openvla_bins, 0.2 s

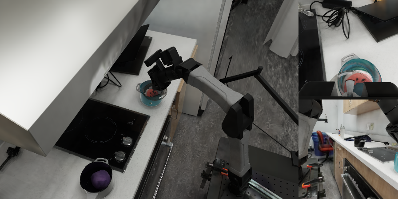R 27 -51 1054, -58 13 80, 60 -60 53, 9. Camera 883, 0 -66 -75

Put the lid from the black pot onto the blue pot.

128 128 129 128 128 128 0
